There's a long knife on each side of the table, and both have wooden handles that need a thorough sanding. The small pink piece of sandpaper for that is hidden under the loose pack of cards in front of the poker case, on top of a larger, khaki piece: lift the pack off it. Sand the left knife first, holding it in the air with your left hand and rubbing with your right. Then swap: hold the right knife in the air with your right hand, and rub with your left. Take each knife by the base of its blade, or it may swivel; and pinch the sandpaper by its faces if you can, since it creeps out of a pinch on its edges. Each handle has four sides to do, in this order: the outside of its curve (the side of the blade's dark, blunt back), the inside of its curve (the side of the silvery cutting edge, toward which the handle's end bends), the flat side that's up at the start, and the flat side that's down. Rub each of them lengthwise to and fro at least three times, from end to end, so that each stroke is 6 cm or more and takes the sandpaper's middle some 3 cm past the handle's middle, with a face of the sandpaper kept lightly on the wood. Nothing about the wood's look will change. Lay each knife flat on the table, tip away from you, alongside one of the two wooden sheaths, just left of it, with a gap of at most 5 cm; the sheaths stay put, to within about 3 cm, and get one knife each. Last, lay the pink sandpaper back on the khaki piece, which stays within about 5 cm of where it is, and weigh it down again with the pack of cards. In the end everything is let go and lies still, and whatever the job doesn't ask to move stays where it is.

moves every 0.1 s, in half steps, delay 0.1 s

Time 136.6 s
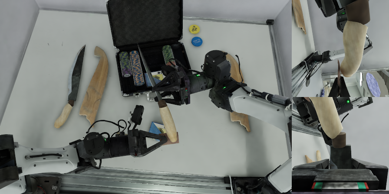C568 R507655316404506474484409537041 L514658285598491520492400495004

L456474601496432485497
L456482588495440491497
L461484569496454493497
L465482552498464491497
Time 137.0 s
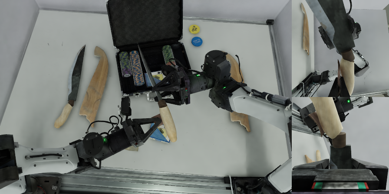C568 R507655316404506474485408537041 L510657298588490547491401495004

L497480490504508492497
L526478434509548495497
L535478404512568495497
L533478389515574496497
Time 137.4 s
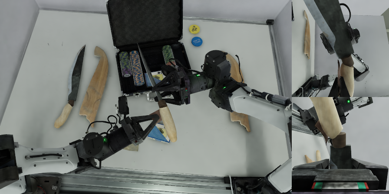C568 R507655316404506474485408537041 L511657295591490540491401495004

L524484400512568495497
L514490410510560500497
L507486424510550497497
L502478436509542492497
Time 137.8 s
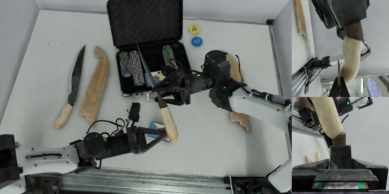C568 R508655315404506473484409537041 L515658283599491515492400495004

L489472506504496489497
L479468569499456486497
L469468601496436485497
L459466614494426484497
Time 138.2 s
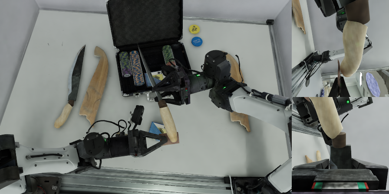C568 R507655316404506474484409538041 L515658285598491520492400495004

L456470604496432485497
L455480589495440488497
L459480570497452490497
L464480553497462490497
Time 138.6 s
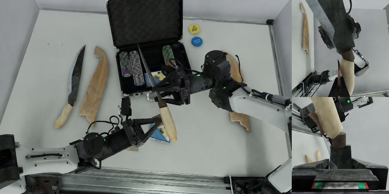C568 R508656316404506474485408537041 L510657298588489547491401495004

L495476491504506492497
L525474433511548494497
L533472402513568494497
L532470391515576493497
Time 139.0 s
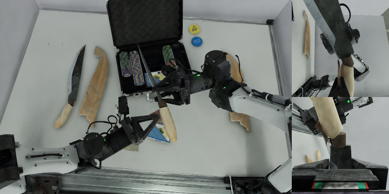C568 R508656316404506474484408537041 L512657295591489541491401495004

L521478400513568494497
L513484409512560498497
L506480422511550494497
L502474431511544491497
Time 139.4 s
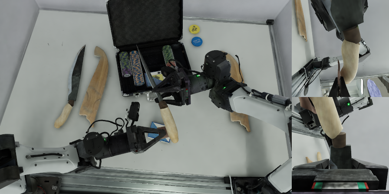C568 R508656315404506472484409538041 L515658284598491516491401495004

R498500504 L487466506504496486497
L476462577499450483497
L461466613494424484497
L448468631492412484497
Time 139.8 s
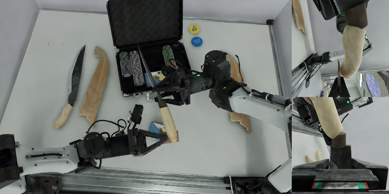C568 R508656316403506475484409538041 L514658287597491523492400495004

L445470613493424485497
L447480590494436489497
L471504547496466501497
L491524515495492512497
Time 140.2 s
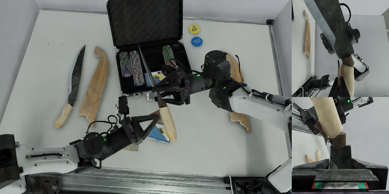C568 R508656316403506475484408537041 L509657300584490553491401495004

L502524499497504513497
L502518496498504510497
L500506497
hold
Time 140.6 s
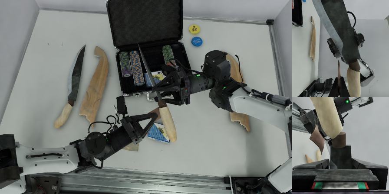C568 R507656316403506475484408537041 L509661301585495553496400497004

L500496497
L500494497
L500494497
L500492497
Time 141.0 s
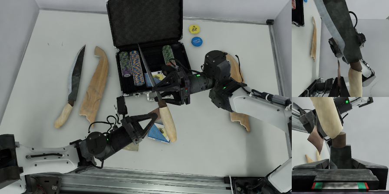C568 R508656316403506475484408537041 L509661301585496553497400497004

L499492498
L499492498
L497492500
L497492500
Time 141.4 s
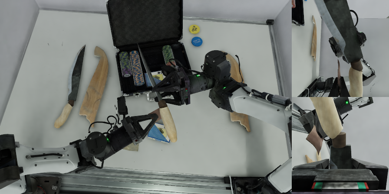C568 R508656316404506474484408537041 L509661300585496552497400497004

L497492500
L497494503
L498496501
hold
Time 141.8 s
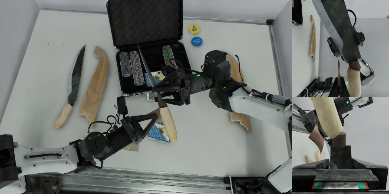C568 R508656316404506474484409537041 L509660300585495552496400497004

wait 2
R503516497498500491490 L485522463521530519497
R507532496496502483490 L474542425539558538497
R510536497500504472490 L445558418565558563497
R512526498506504466490 L430566425583546579497
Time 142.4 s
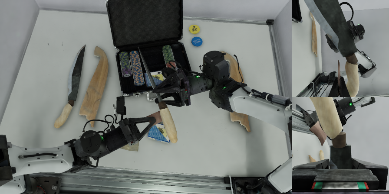C568 R508661315404511473478411541041 L505662295593500538506401485004

R513504503516506463490 L432544440603534584497
R514486504525504461490 L436530454614528587497
R518482500530504457490 L452518470621526590497
R522488498529502450490 L462516479623528593497
